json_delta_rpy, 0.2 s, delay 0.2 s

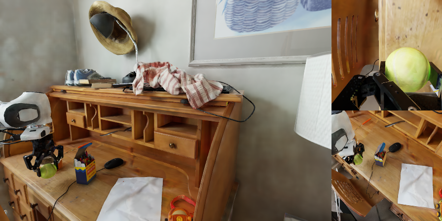R 432 140 73, 0 -5 -100, 99 11 0, 64. Camera 246 -671 478, 77 61 -20, 63 -78 0

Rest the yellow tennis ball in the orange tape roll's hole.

{"arm": {"position": {"x": 14.7, "y": 48.9, "z": 1.5}, "rotation": {"roll": 0.8, "pitch": -0.1, "yaw": 3.8}, "grip": 0.27}}
